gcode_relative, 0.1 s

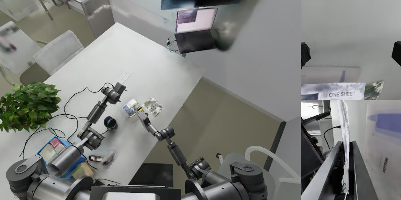R 536 68 98, 74 58 -34, -24 -25 -94, 6. L 686 195 81, 34 -23 -91, 76 -50 41, 96. Camera 38 -46 1321, 44 1 -90, 3 -100 1

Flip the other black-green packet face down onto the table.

T1 G91 G1 X1.3 Y-2.9 Z8.9 A-5.9 B-7.4 C3.1 S1.8
T2 G91 G1 X-0.8 Y1.6 Z-0.4
